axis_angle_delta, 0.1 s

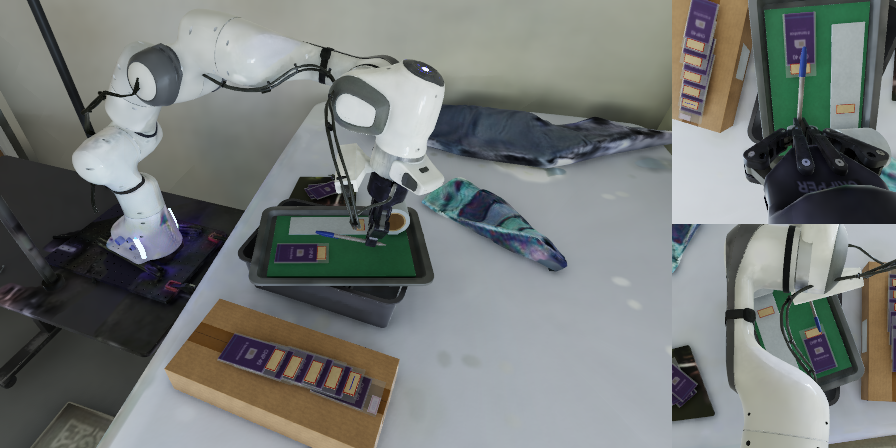R 682 -80 179, -17 -7 -98, -26 97 -2, 7. Camera 805 -671 714, -25 73 -64, 95 32 0

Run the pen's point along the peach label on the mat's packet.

position: 3.0 1.3 -0.1; rotation: 0.43 -0.89 -0.12 8.1; gripper: 0.0
